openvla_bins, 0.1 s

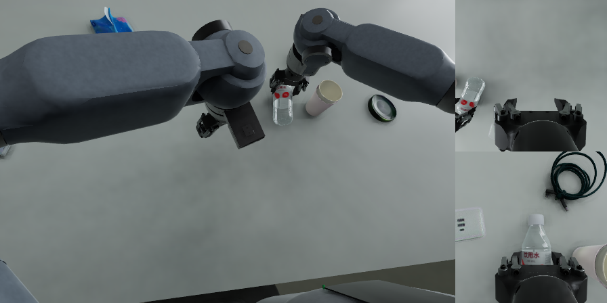R 166 -176 861, -5 21 98, 99 11 3, 57. L -9 -54 661, -4 17 98, -91 41 -10, 75. Camera 696, 22 -38 -90

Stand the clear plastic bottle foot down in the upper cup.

128 128 128 128 128 128 124 128 128 128 128 128 128 187
